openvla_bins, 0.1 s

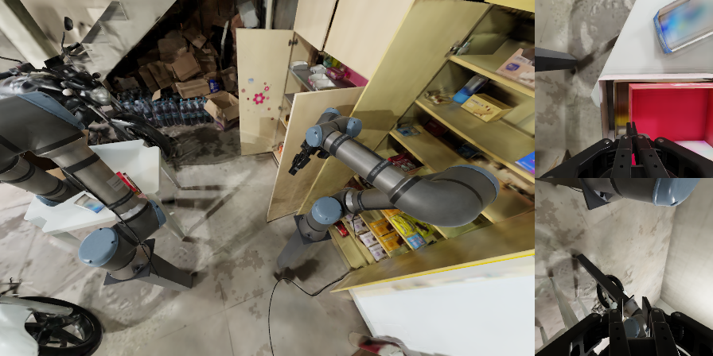R 116 -28 798, -56 82 8, 15 20 -97, 30. L -870 77 1035, -5 55 84, -75 -57 33, 2. Camera 1078, 11 -60 -79

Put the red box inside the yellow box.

128 128 128 128 128 128 87 128 128 129 127 127 128 0
